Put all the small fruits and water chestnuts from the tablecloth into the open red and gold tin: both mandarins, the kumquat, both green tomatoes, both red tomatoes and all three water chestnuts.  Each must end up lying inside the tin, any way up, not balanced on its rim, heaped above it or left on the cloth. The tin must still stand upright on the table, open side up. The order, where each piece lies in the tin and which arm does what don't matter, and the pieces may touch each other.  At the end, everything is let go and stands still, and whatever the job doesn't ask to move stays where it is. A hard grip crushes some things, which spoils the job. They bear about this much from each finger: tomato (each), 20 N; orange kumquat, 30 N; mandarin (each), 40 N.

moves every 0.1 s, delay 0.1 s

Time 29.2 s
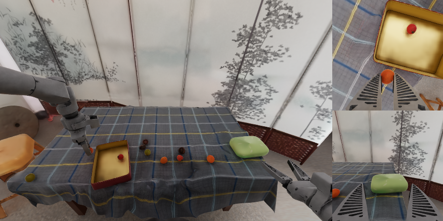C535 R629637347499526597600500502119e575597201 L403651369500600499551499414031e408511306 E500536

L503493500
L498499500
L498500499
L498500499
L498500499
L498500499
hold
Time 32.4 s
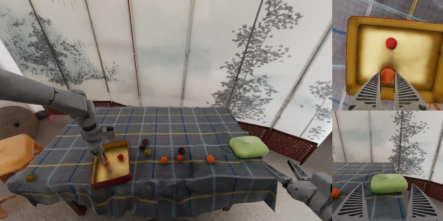C535 R629637347499526597600500502119e575597201 L418665365500600500536500407040e412515310 E500536

hold
hold
hold
L501490500
L501479500
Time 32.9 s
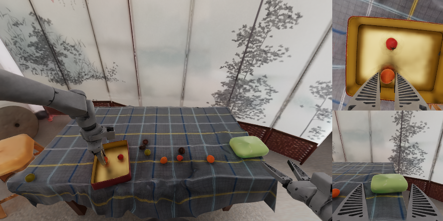C535 R629637347499526597600500502119e575597201 L419665365501600500536500407039e411513309 E500536

L506468502
L512462503
L521465506500500501511
L527470508500501501511
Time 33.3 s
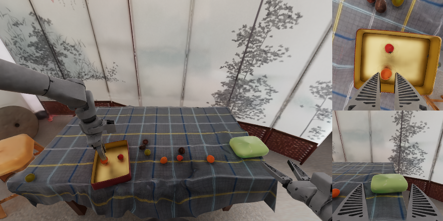C535 R629637347499526597600500502119e575597201 L424652366501600500537500407044e411507308 E500536

L517484504500501501506
L505494500
L499499499
hold
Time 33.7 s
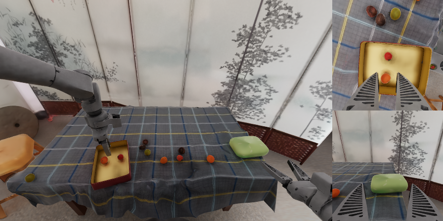C535 R629637347499526597600500502119e575597201 L428648367500600500536500407049e414504308 E500536

hold
L504500504501502500500e504500502
L518502514501509501500e516502509
L539506524502518501500e532506517
L559512525501526501500e545511522
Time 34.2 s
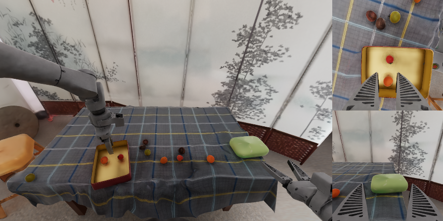C535 R629637347499526597600500502119e575597201 L435648373499600502524502403049e421505312 E500536

L574515520500531500500e554515522
L582518510499533500500e557518518
L579519500498531500500e554518513
L567517492498525500500e544517507
